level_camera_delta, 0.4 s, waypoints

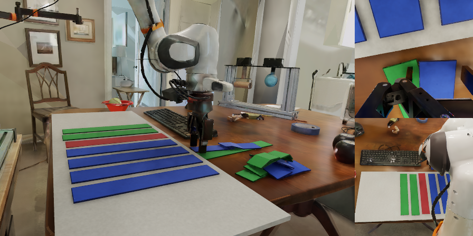R 74 240 680, 1 100 -6, -29 6 96, 68. Camera 249, 1 22 98, 100 -5 0

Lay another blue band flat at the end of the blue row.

R500498500500500500501
